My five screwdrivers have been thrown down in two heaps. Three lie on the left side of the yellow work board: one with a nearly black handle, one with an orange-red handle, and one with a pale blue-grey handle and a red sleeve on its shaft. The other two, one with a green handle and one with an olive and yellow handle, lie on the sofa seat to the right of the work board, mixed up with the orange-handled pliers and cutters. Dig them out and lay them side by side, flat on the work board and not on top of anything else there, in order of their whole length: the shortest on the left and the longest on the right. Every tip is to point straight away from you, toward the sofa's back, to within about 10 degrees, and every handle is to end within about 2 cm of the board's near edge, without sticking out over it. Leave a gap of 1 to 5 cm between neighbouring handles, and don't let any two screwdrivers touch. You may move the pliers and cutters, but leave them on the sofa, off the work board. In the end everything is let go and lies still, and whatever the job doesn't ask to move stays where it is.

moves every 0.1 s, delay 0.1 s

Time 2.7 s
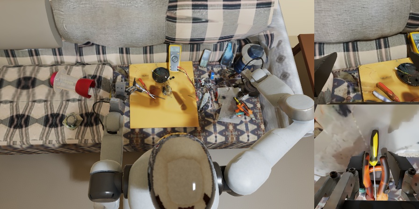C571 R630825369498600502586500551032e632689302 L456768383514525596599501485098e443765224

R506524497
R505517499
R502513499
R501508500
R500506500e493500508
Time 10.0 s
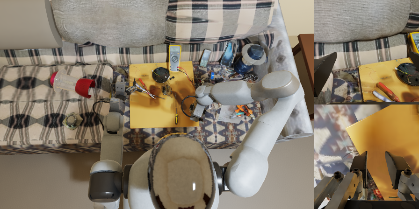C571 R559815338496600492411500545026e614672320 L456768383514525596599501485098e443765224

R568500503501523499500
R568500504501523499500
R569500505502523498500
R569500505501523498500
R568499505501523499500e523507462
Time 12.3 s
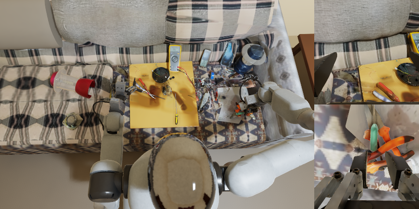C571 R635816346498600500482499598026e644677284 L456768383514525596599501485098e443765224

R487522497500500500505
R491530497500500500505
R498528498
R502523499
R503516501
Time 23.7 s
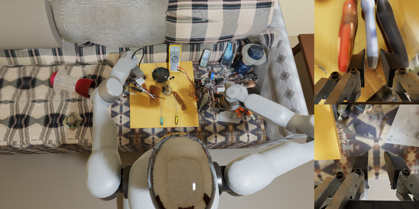C571 R589802340501600504600499496023e644684282 L465832397507599491428499431020e444705330

L499500500500500500485
L500500500500500500485
L500500500500500500485
L500493500
L500487500
L500472501
L501461500
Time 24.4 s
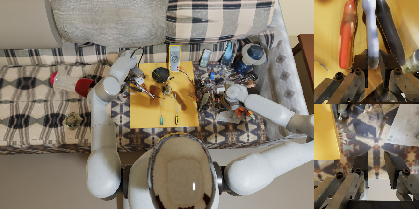C571 R589802340501600504600499496023e644684282 L465829397507599491428499430016e442702330

L503466500e480478500
L505478499e485491498
L506492497
L503496500
L500498501
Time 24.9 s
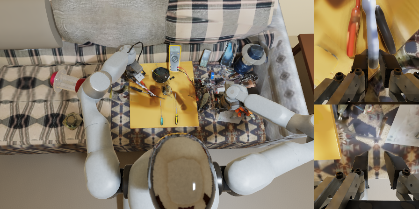C571 R589802340501600504600499496023e644684282 L465818397508599491428499430016e434694330

L500498501
L500498501
L500498501
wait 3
L503500496500496500490
L506500492500492501490
L516500480500482500490
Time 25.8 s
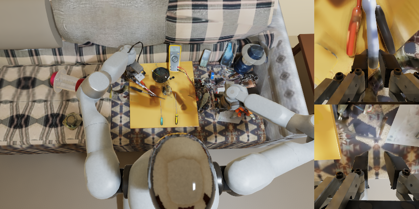C571 R589802340501600504600499496023e644684282 L465817396507599492432499427016e433693329

L524500471500474500490
L529501462500471500490
L533501459500469500490e477505492
L532500457499468500490e479512491
L534502456499468500490
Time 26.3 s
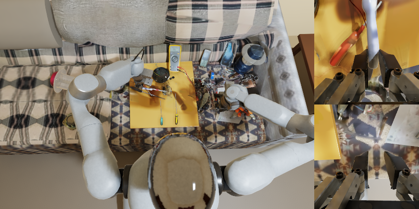C571 R589802340501600504600499496023e644684282 L476817383507600499480500402016e424690327

L533502456499468501490
L532502456499468500490
L525500461500466503490
L522500458499461505490e545460514
L522501452498457506490e534480509
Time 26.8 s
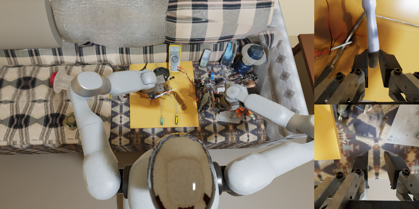C571 R589802340501600504600499496023e644684282 L493817366510599501533498406016e428685329

L523501449498453506490e525497506
L525502444497452506490e519510504
L527502441496452505490e515521502
L528503440495455504490e509534500
L528503444495460503490
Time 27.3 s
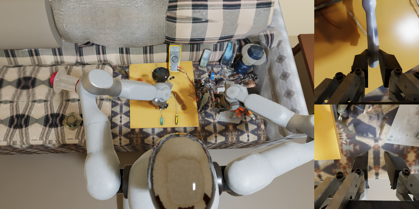C571 R589802340501600504600499496023e644684282 L506817348504600505587499451016e437686331

L525511459497472501490
L519518473499479500490e500550490
L510526484499487500490e493555486
L505531489498494500490
L500525498
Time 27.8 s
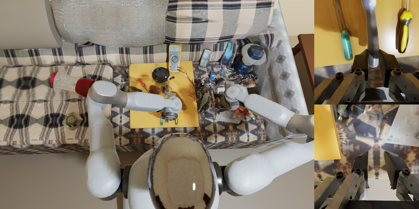C571 R589802340501600504600499496023e644684282 L517825332501600502600499491016e438707328

L500520499e496529488
L499513499e492529487
L499508495
L500503500
L500502500e495512494
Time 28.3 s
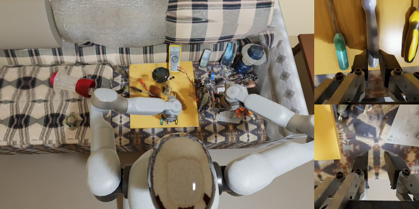C571 R589802340501600504600499496023e644684282 L517831332501600502600499492016e438717324

L500502498499500500514e495511494
L500502496499499500512
L499501499500499500510
hold
hold
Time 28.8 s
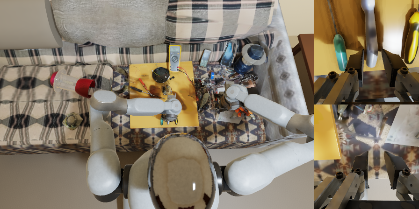C571 R589802340501600504600499496023e644684282 L517832332501600502600499493027e437719322

hold
hold
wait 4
L500493500
L500485500
L500470503500501500500
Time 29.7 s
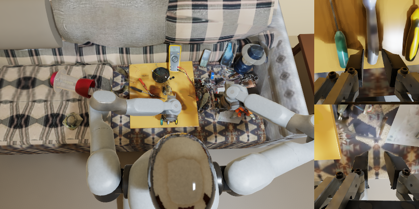C571 R589802340501600504600499496023e644684282 L516830331501600501600499493027e436719322

L500459505500503500500e488488502
L497465512501511499500e487487502
L494476516500518499500
L486488527500525500500
L482496534501531500500
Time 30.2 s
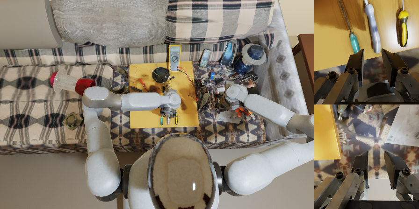C571 R589802340501600504600499496023e644684282 L514816336502600500596499472027e432710325

L477501537501533501500
L478500536500533501500e534408525
L474496543502534502500e550406519
L469497545502536502500e541433508
L468498545502537502505e526461502
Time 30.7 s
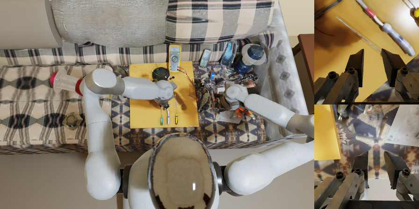C571 R589802340501600504600499496023e644684282 L505816352504600499562497422027e441682332

L470498544501537502505
L475498540501534502505
L478498539501533501500
L479497539501533501500e500502500
L477497540502533501500e492509501
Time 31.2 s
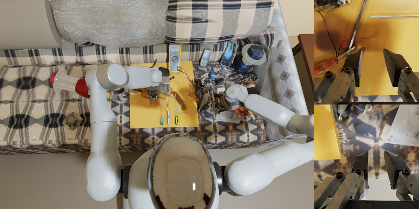C571 R589802340501600504600499496023e644684282 L492816371501600498498498400032e450672333

L480499537500532499500
L479500536500533500500
L478499539502533501500e493518501
L479499538501533501500e488523500
L483499533500527499500
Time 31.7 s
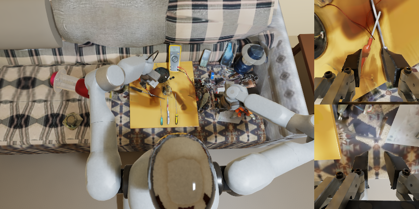C571 R589802340501600504600499496023e644684282 L481816389500600498437498422033e448677333

L485498532501524500500
L489498523501516500500
L495499513501507500500e491513499
L497499506e489510499
L502500501
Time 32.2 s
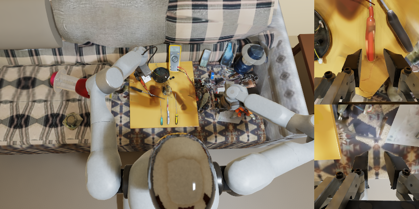C571 R589802340501600504600499496023e644684282 L475815399499600498416499446033e446685333

hold
hold
hold
L500505501
L500510501
L500522500
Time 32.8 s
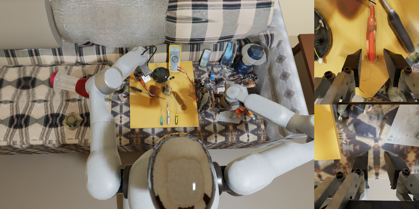C571 R589802340501600504600499496023e644684282 L475817399500600498416499445033e446687333

L500529501500501500500e501533496
L499528500e499533495
L501521500
L499513503
L502510503
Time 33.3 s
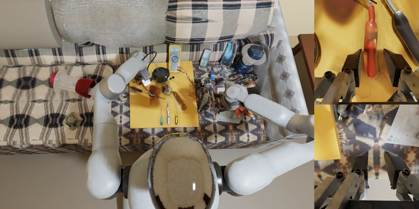C571 R589802340501600504600499496023e644684282 L475829399500600498416499446033e447700331

L501507502
L500505501e495510497
L500502501501500500468e494508498
L502501500500499499468
L501500500500500500479
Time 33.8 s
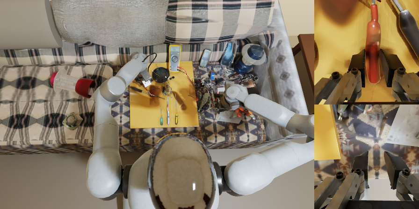C571 R589802340501600504600499496023e644684282 L475832399500600499416499446021e447704330

L500500500500500500481
L501500500500500500481
L501500500500500500481
L501493500
L501487500
L500472502
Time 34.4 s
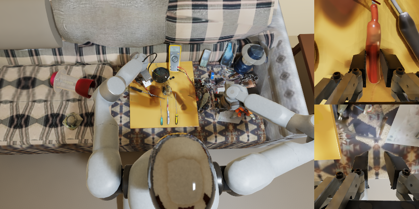C571 R589802340501600504600499496023e644684282 L475831399500600498416499446020e446703330

L499462502
L501467502e479482501
L502479499e483493499
L503492497
L501497499
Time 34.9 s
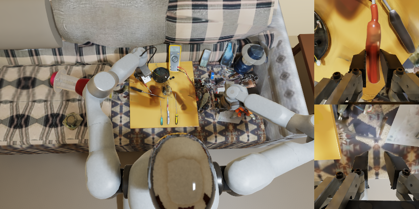C571 R589802340501600504600499496023e644684282 L475818399500600498416499446020e439695331

L499498502
L499498502
L499498502
L499498502
L499498502
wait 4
L501500496500496500490
L502500493500492500490
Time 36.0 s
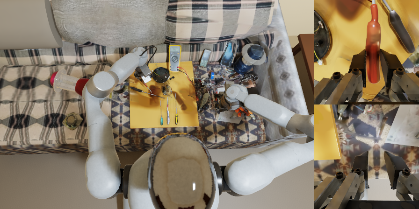C571 R589802340501600504600499496023e644684282 L475817399500600499417499445020e438694331

L506501483500482500490
L508501476500474500490
L511501469499471500490e477506493
L512500466500468500490e476510492
L514503463499467499490
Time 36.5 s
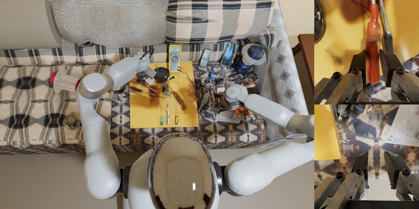C571 R589802340501600504600499496023e644684282 L476816391498600500449499414020e431694329

L514503463499468499490
L513502466500468499490
L512502465499467500490
L513502465499467500490
L504499470501463504490e547429519
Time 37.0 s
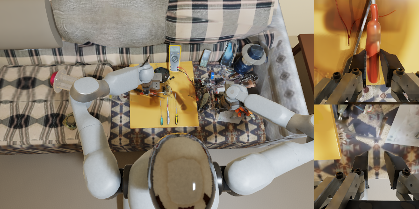C571 R589802340501600504600499496023e644684282 L484817374503600498505498400020e425694326

L496499467500455505490e548435513
L491501461500450507490e536451508
L489500458499446508490e520468503
L489500454498444508490e507482501
L491501449497444507490e498493499
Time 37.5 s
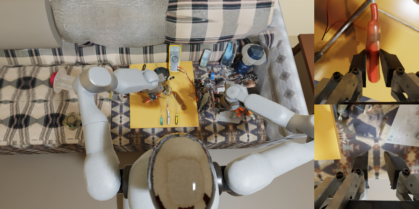C571 R589802340501600504600499496023e644684282 L490817364505600500555497416020e436678331

L495501446496446506490
L497501446495449505490
L501502449495454504490
L505510460497468502490e474536493
L506516471499477500490e472547490
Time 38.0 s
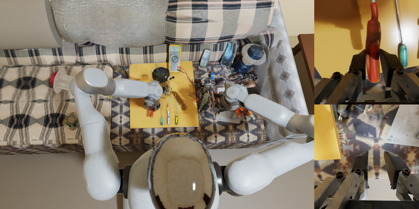C571 R589802340501600504600499496023e644684282 L492817345500600498599500483021e432680330

L505526478498485499490
L504530487498494499490
L501526496e494537491
L499521498e490538489
L501514496
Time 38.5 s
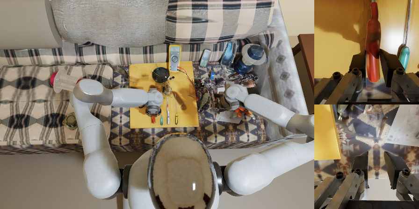C571 R589802340501600504600499496023e644684282 L493829339501600497600499501021e425698326

L500508497
L500503499e494515493
L501502497e492518491
L500502496499499500514
L500502497499500500512
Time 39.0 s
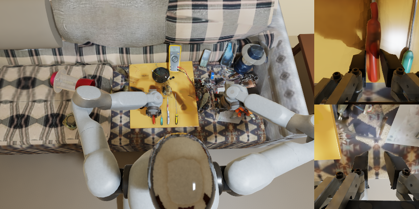C571 R589802340501600504600499496023e644684282 L494832339501600497600499502021e422707322

L500501498500500500510
L500501497
L500501497
L499501498
hold
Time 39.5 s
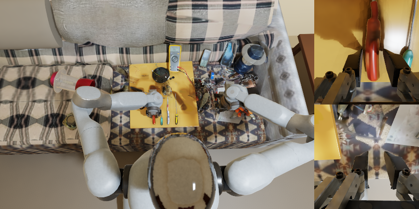C571 R589802340501600504600499496023e644684282 L494832338502600497600499502031e422707322

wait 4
L500493500
L500486500
L501470503500501500500
L501459505500502500500e483495494
L498465513502511499500e483497493
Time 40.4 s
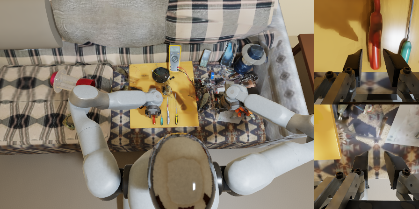C571 R589802340501600504600499496023e644684282 L492824338500600496600500501031e420704322

L496478515501518498500
L490489524502525499500
L485495534504531499500
L480499534503533500500
L480499535502533499500e533429523
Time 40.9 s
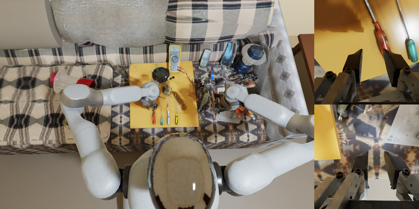C571 R589802340501600504600499496024e644684282 L487817348502600499590498457031e416697321

L479496539503533500500e537433519
L474497541504535500500e525457509
L475498539503534499500
L479498536501533499500
L481497537502532499500
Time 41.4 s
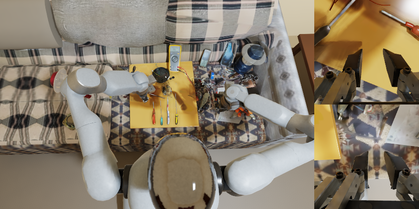C571 R589802340501600504600499496024e644684282 L477817365506600501545498411031e427675328

L481497539502532498500
L479498538501533498500
L479497540501533498500
L482498534501527498500e501514501
L485499529501522499500e497518500
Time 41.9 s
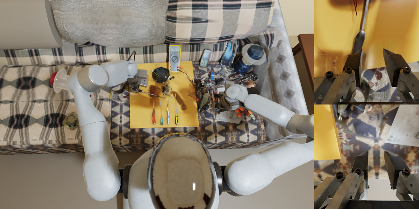C571 R589802340501600504600499496024e644684282 L467816382510599497484498401031e434674330

L493499518501513499500
L498498512501505499500
L501499504
L501499502
L502499501
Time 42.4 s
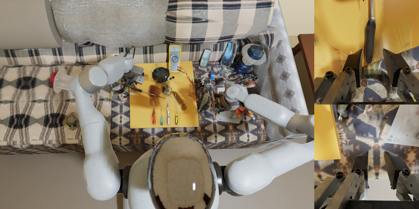C571 R589802340501600504600499496024e644684282 L464816388511599495467499405031e433678330

L502499501
L502499501
L502499501
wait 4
L501505500
L501510499
L502522498
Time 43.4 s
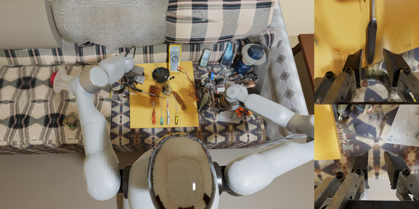C571 R589802340501600504600499496024e644684282 L464817388511599495467499406031e434680331

L503530499
L502528499e499530498
L501521500e495526497
L500514501
L499511501
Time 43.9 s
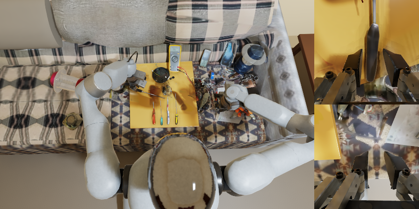C571 R589802340501600504600499496024e644684282 L466829387511599495467499406031e435691330

L499507501
L501505500
L500503501500500500469
L500501501500500500469e496505498
L500500501500500500480e495504498
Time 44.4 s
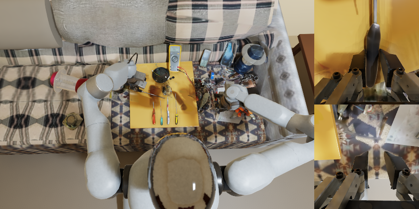C571 R589802340501600504600499496024e644684282 L466832388511599495467499406019e435694330

L499501499500499500484
L498501500500500500484
L498500500500500500484
L498494500
L499487500
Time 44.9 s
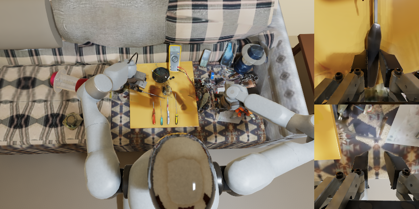C571 R589802340501600504600499496024e644684282 L466832387511599495467499406017e434694330

L500472501
L501462501
L502467501e483480497
L503478499e485490496
L503491497
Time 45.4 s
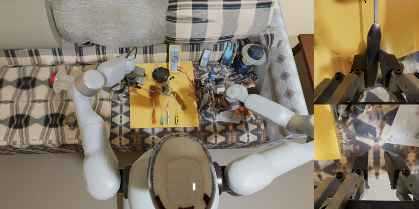C571 R589802340501600504600499496024e644684282 L465819388510599495467499406017e429685329

L503496499
hold
hold
L500499502
L500499502
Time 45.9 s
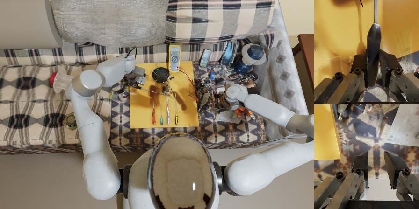C571 R589802340501600504600499496024e644684282 L466817387511599495467499406017e427684329

hold
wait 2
L506499497500496500490
L511499492500492500490
L527500481500482500490
L538501473500474499490
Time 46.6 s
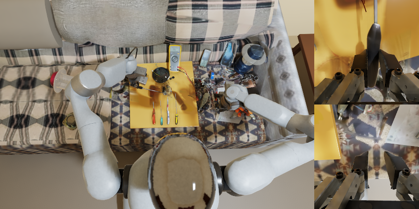C571 R589802340501600504600499496024e644684282 L469817386510599497478499402017e427684328

L549501464499471498490e492512497
L550502461499468499490
L552503458498468499490
L552502459498468499490
L548501463500466501490
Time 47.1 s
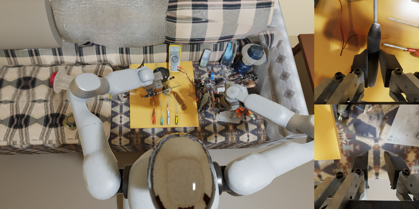C571 R589802340501600504600499496024e644684282 L493817372513599503536498407017e427688328

L549501461500462502490e532504508
L552502454499461502490e531517505
L556502452498460501490e532528503
L555502451498461501490e532537500
L552502456499465500490
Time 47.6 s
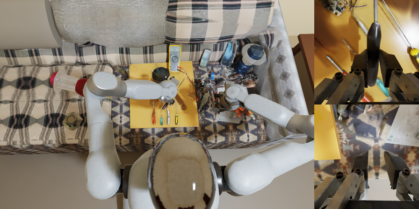C571 R589802340501600504600499496024e644684282 L518817356507599511586500449017e442693331

L546506463499469499490
L542510468499472500490e527554485
L529520477499480500490e519558481
L520530481498487499490
L506530493499493501490
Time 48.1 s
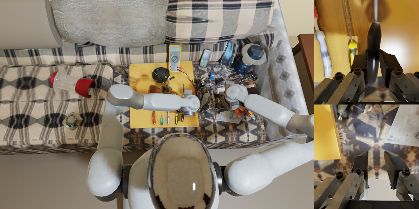C571 R589802340501600504600499496024e644684282 L539822342502599514600499495017e455715327

L503527493498497500490
L500518497
L501511497
L502506497
L500504496
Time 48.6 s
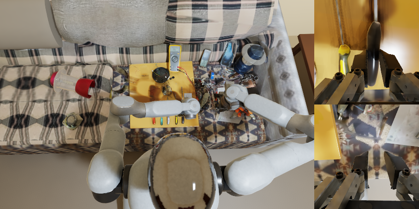C571 R589802340501600504600499496024e644684282 L540831341501599513600499499017e457730319

L500502497500501500514
L500502498500501500512
L500502497499500500510
L500502497
L500501497
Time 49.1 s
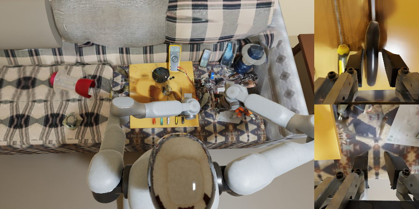C571 R589802340501600504600499496024e644684282 L541832341501599513600499499028e457730319

L500500498
hold
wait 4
L500494499
L500487500
L499472502
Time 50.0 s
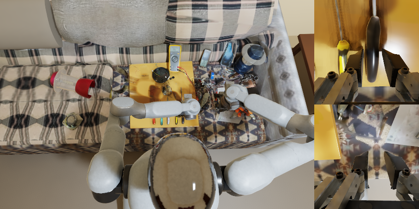C571 R589802340501600504600499496024e644684282 L540831340501599512600499499028e456730319

L497461503
L483465503
L469473502
L449482502
L443484500e442476501
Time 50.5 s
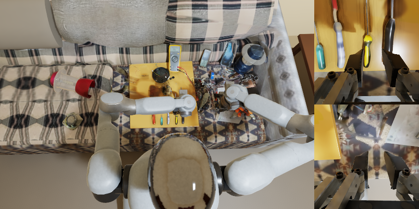C571 R589802340501600504600499496024e644684282 L529816340500599512600500500028e443723321

L436487499e438472497
L436486500
L436487498
L437487499
L436487499
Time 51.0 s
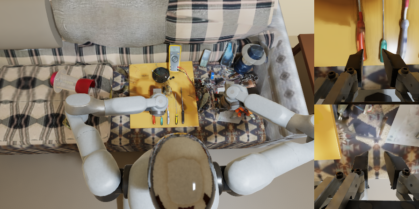C571 R589802340501600504600499496024e644684282 L495810339501599512600499500028e412712314

L436487500
L437487500
L437487500
L449490500
L461492500
